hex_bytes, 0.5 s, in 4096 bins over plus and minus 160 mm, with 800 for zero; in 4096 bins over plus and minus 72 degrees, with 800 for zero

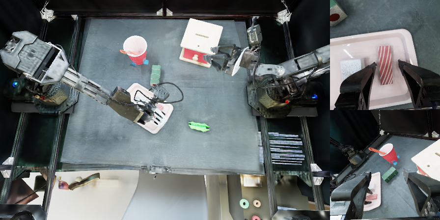R 148 593 380, -85 21 48, 52 49 70, 58. L -45 819 238, 26 91 32, 77 0 -64, 39. Camera 836, -1 96 29, 100 1 0

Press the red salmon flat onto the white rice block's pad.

80080080080080080000081B80C7E17FA80E7F6DBB
